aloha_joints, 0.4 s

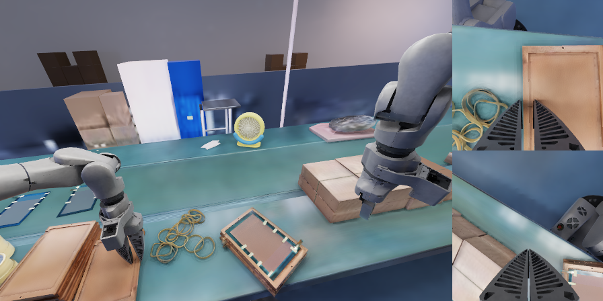R joints 85 -52 -163 -128 -58 61 22, 238 -341 205, 14 -18 -97, -64 73 -22, 0. L joints 4 77 85 -100 20 -50 -70, 232 355 32, -11 -2 -99, -28 96 1, 22. Base. Camera -115 26 632, 87 3 -50, 1 -100 -4
[0.077, 1.352, 1.490, -1.738, 0.347, -0.869, -1.228, 0.18, 1.486, -0.908, -2.841, -2.228, -1.009, 1.062, 0.381, 0.00, 0.000, 0.000, 0.000]

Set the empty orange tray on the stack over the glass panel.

[0.077, 1.346, 1.488, -1.737, 0.350, -0.868, -1.226, 0.19, 1.486, -0.908, -2.841, -2.228, -1.009, 1.062, 0.381, 0.00, 0.000, 0.000, 0.000]
